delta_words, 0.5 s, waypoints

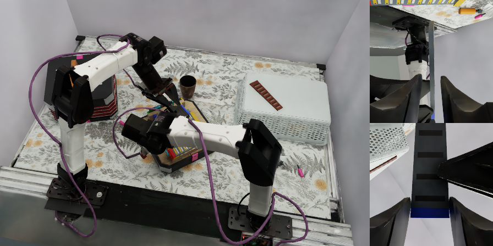R -8 770 571, 19 56 81, -66 -54 53, 40. L -26 787 613, 51 79 -34, 69 -13 72, 19. Camera 988, 1 82 57, 100 -1 0

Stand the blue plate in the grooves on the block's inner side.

R down 1 tipaway 0 open 15 L down 1 away 1 close 19
